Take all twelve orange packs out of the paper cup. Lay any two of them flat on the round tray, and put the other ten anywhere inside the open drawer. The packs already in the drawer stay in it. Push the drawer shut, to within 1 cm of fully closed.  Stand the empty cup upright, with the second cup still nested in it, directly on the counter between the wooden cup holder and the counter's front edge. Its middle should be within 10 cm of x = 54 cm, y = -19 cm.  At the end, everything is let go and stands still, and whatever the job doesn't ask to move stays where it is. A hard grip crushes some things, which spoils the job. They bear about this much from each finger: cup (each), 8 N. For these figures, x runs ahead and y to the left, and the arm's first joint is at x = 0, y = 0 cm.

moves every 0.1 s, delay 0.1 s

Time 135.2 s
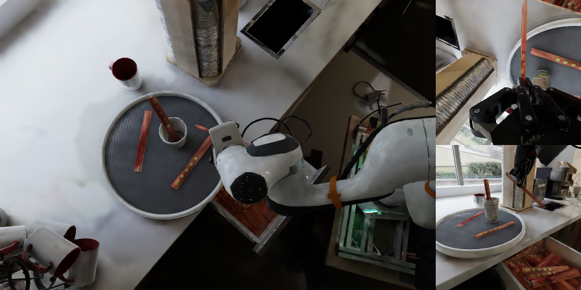C576 R502725314484583554456543421005e629641282

R522525480497487495496
R523527479497487495496
R525531477497485494496
R521524481497488496496
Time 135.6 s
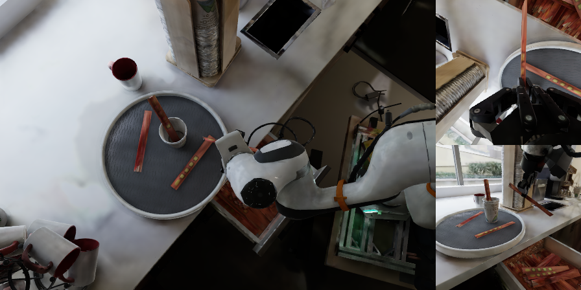C576 R509736308484585550470544415005e632640282

R522525480497488495496
R523526479497487495496
R525530477497486494496
R521523481497488496496
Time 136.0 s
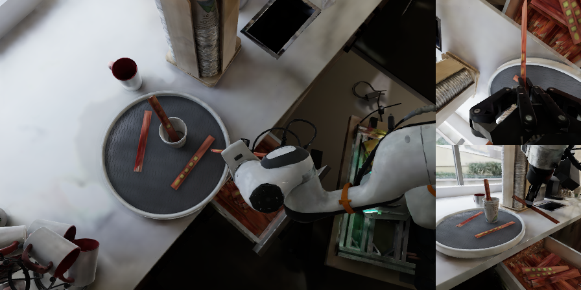C576 R515745304486587547483544412005e633640282

R521524480497488495496
R522526479497487495496
R525530477497486494496
R520524480497488496496
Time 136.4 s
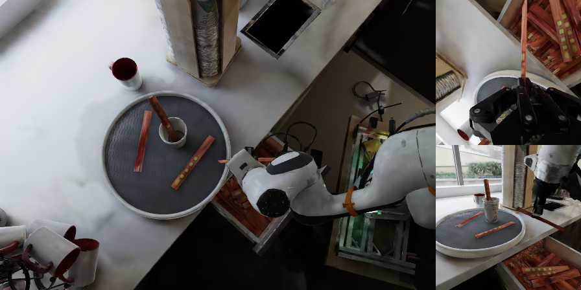C576 R520753300487589544494544410005e634640282

R521525480497488495496
R521526479496487495496
R524531477496486494496
R519524481497489495496
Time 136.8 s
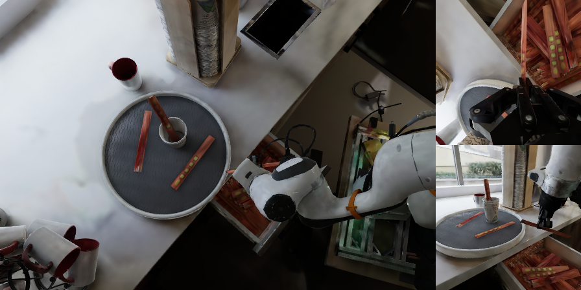C576 R527762295489591541507542409005e634640281

R519526480497489495496
R519529479497488494496
R521535476496486493496
R517529480497489495496
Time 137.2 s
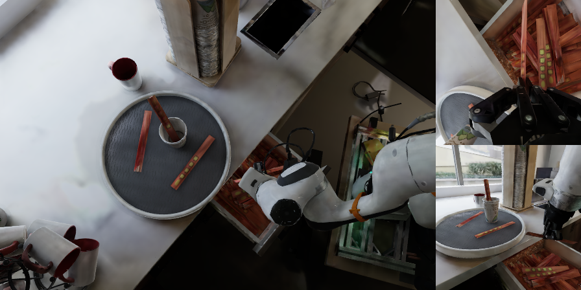C576 R533770290491592538520539410005e633640281

R515532481497489495496
R514534482497489495496
R516539481497488495496
R511542485497491496496
